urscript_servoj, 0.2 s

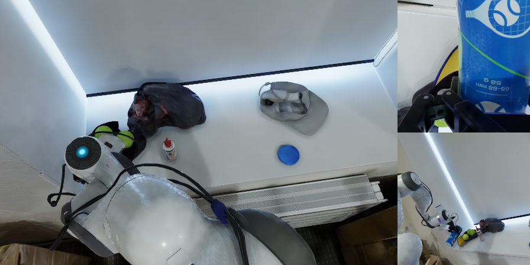R joints 33 22 9 -124 -8 161 33, 464 436 138, 17 19 -97, -26 96 14, 76. Camera 178 139 985, 45 0 -89, -1 -100 -1
servoj([0.5805, 0.3759, 0.1612, -2.1583, -0.1335, 2.8021, 0.5689])
rq_move(34)

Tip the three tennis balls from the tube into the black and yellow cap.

servoj([0.5848, 0.3634, 0.1511, -2.1859, -0.1503, 2.8386, 0.5608])
rq_move(149)
